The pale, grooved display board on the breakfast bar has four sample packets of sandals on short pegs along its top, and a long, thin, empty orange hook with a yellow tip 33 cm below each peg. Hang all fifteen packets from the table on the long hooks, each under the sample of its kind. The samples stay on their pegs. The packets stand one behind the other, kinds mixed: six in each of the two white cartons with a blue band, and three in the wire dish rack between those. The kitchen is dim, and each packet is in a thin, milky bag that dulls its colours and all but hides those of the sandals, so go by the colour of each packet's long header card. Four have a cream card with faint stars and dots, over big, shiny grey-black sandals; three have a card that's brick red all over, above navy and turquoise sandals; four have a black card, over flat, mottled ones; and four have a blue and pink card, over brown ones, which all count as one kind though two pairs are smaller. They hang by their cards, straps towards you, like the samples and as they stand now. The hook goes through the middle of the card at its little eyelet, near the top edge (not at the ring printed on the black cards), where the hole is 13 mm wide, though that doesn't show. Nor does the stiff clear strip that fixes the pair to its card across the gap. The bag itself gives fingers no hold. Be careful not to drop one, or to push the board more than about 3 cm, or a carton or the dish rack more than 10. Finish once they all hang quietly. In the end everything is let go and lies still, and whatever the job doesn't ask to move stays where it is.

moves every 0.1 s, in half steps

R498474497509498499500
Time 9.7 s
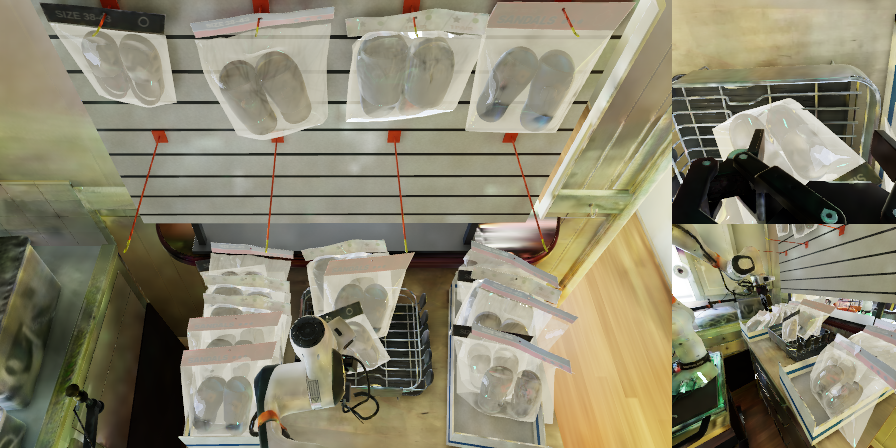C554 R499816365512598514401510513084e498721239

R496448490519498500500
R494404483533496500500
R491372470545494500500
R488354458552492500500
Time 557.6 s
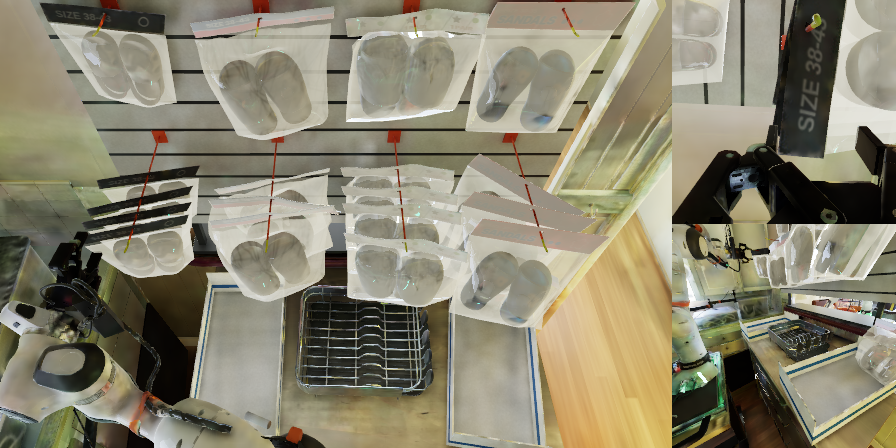C554 R377714395506501600504600499064e481727277

R505512417
R517522414505506497500
R530534415505508497500
R533540418505508497500
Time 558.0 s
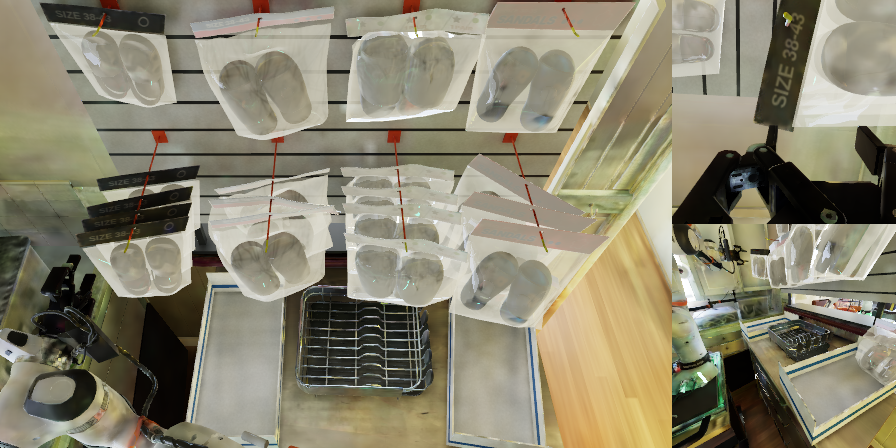C554 R376718383505502600504600498064e483724270

R561538431507514493500
R585532444510518489500
R590524463510518489500
R603516476511520488500
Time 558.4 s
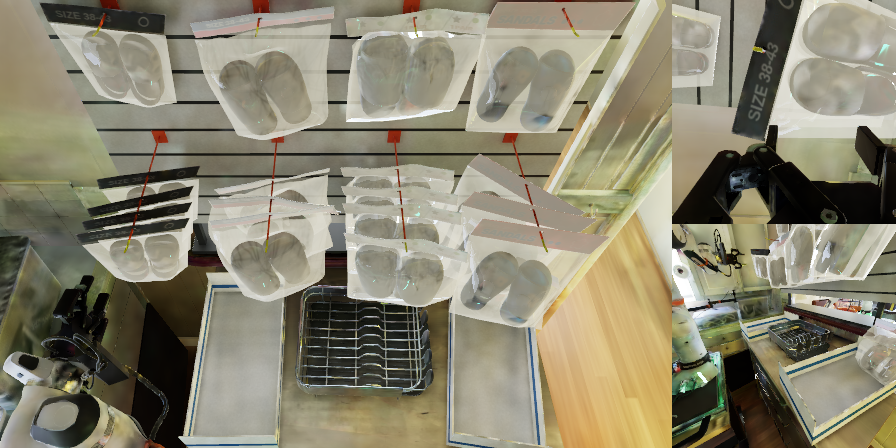C554 R384724377511500599508600499064e485722260

R608512484511522488500
R613512488510522486500
R587506488510516489500
R587506488510516489500
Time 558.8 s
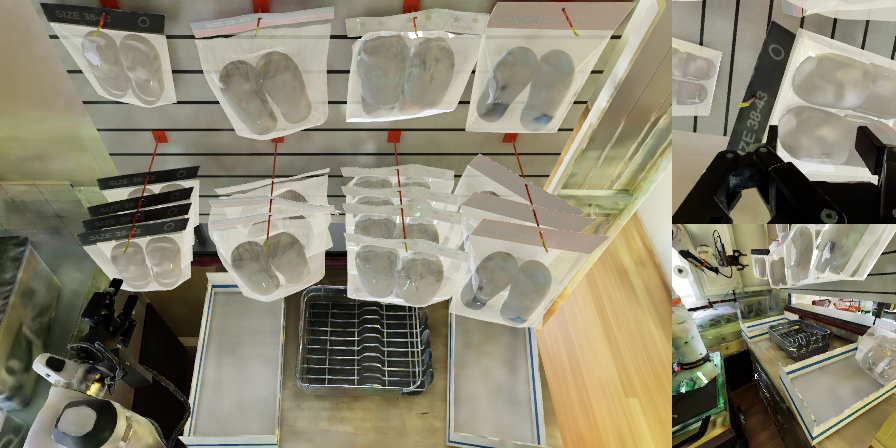C554 R397727378520496598513599501064e488721252

R589506487511518488500
R598510491510520486500
R578506489510516489500
R580506488510516489500
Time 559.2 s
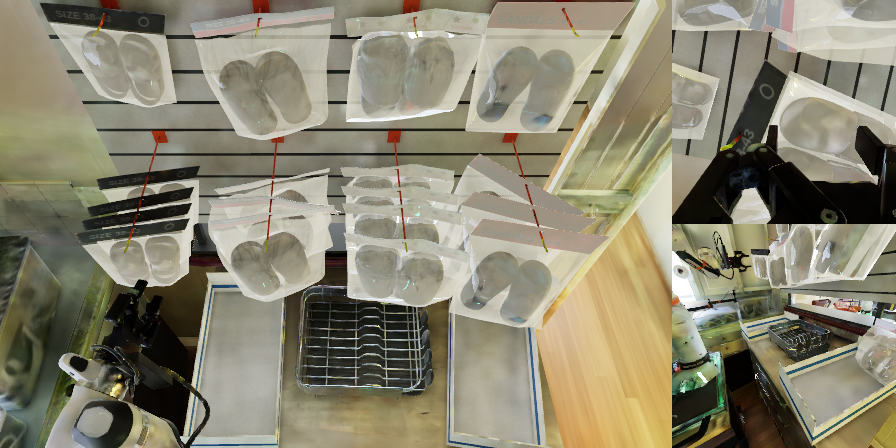C554 R409730378527493596518598502064e489721246

R586504486510516486500
R596506487512518485500
R576502486511514488500
R576500486511516488500
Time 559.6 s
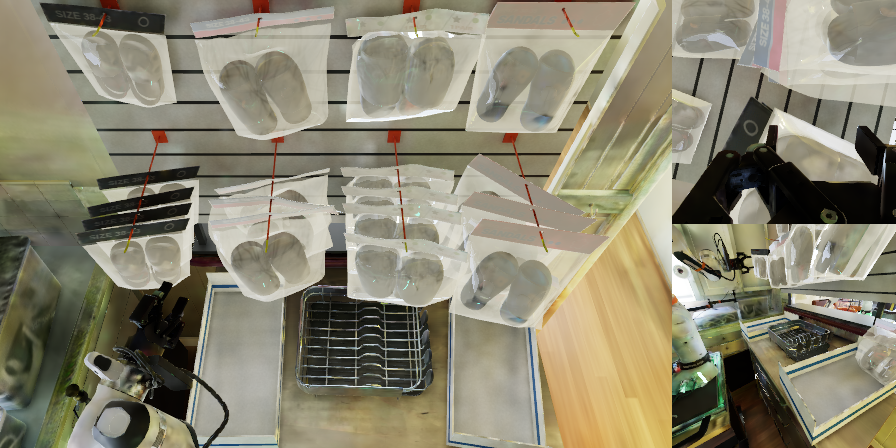C554 R421733379534490594522597502064e490721241

R580500488512516485500
R588502490513518483500
R567498491512514485500
R569498490514514484500
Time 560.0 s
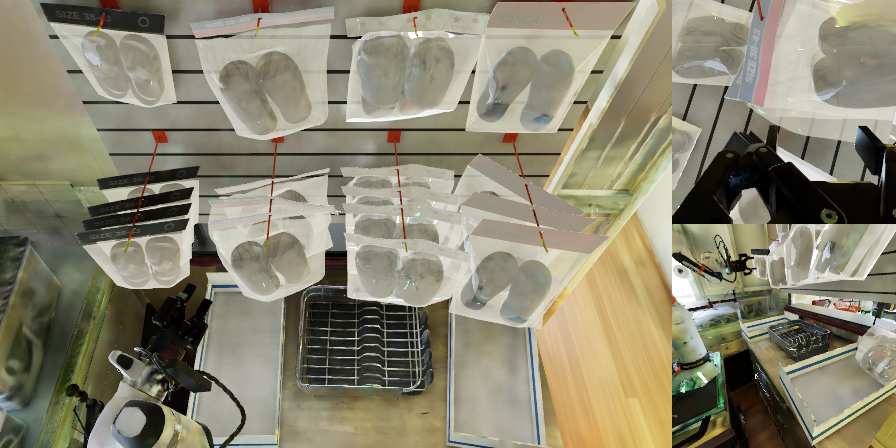C554 R433736379541487590527596502064e491722238

R574496489514514484500
R585500492514516482500
R565494490512512485500
R565496490512510485500
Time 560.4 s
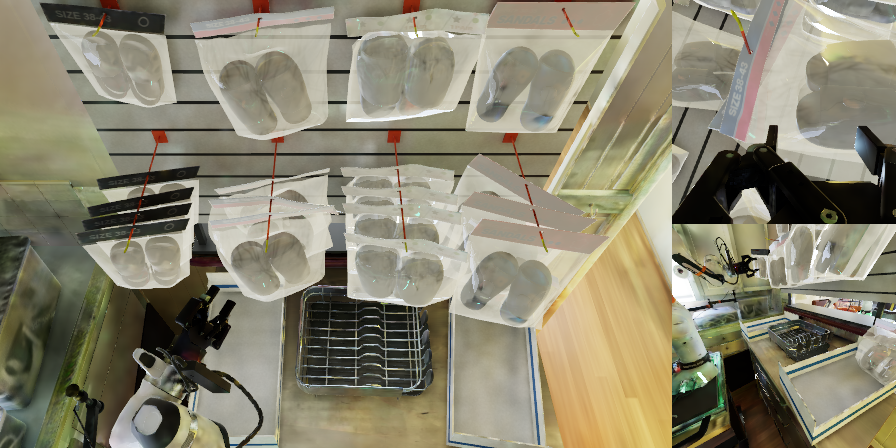C554 R445739380547483586531595502064e491722235

R568496488512512485500
R580498488513514483500
R561494488512510485500
R563496487510510486500
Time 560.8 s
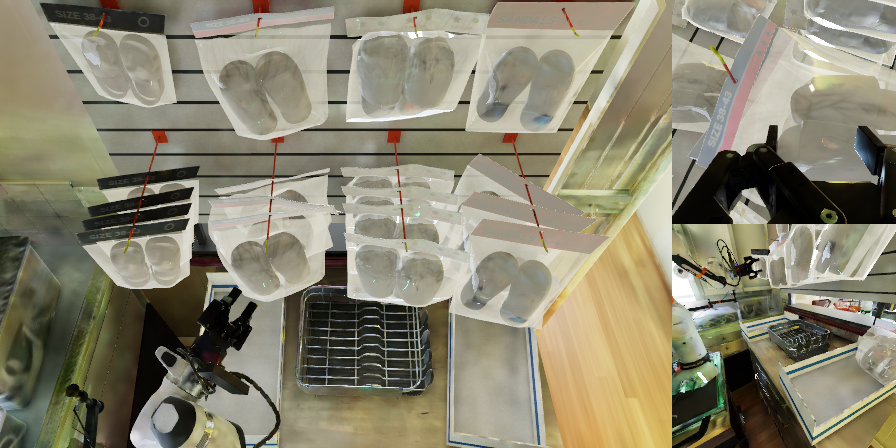C554 R457742380553479583535594501064e492723233

R566498485510510486500
R578500485511512484500
R558496487510508486500
R560498486509508487500
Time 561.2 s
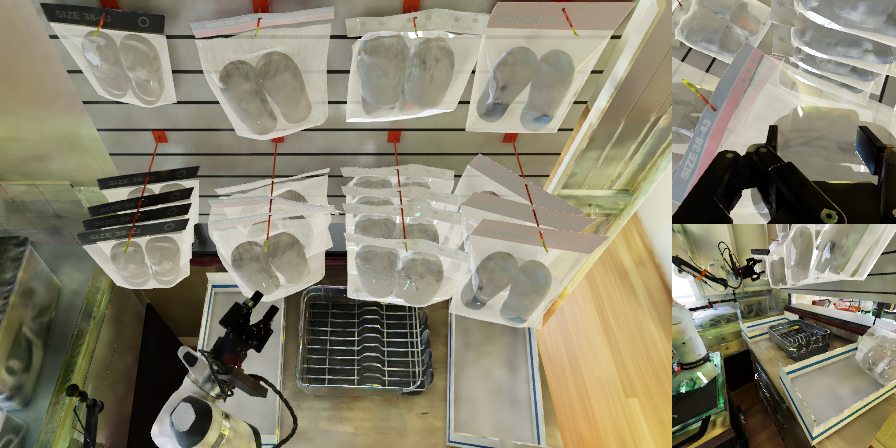C554 R468745380557477579538592500064e492723231

R563498484509510487500
R575500484509510487500
R554496485509508487500
R557498486507506489500
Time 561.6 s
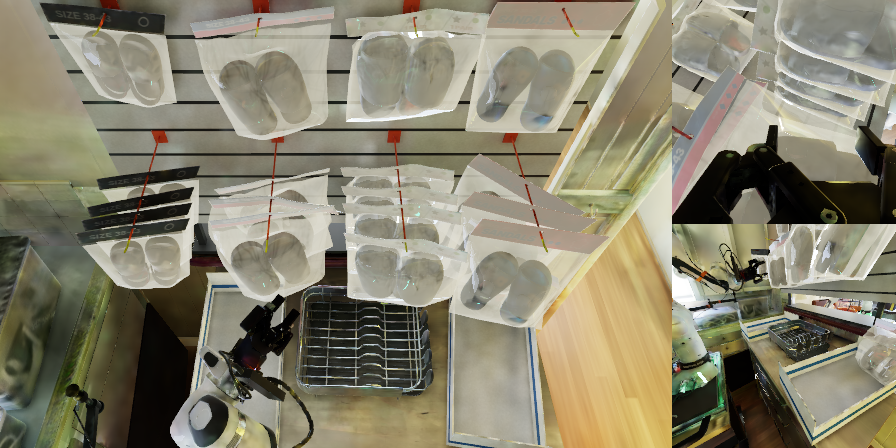C554 R480748379561475575540592498064e492724229

R560498483507508489500
R572502483507508489500
R553496486505506490500
R554498485505504490500
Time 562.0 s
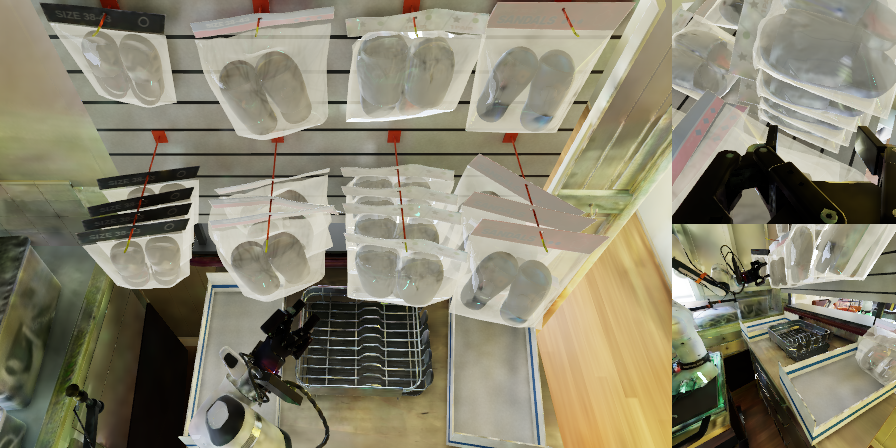C554 R491752377565475571541591495064e492724227

R558500483504504491500
R569506483505506492500
R551500487505502492500
R551502487503502493500
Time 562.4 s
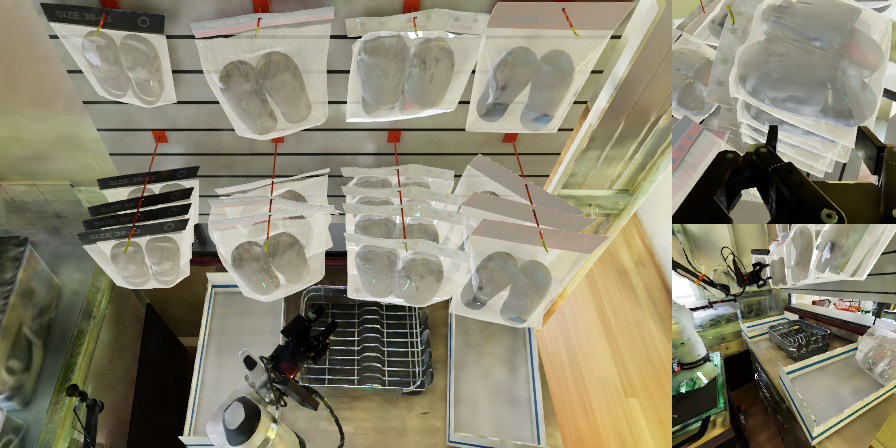C554 R502755375569474568540591494064e493725225

R556504488500502493500
R568510488500504493500
R550504490500500493500
R551508492501500494500
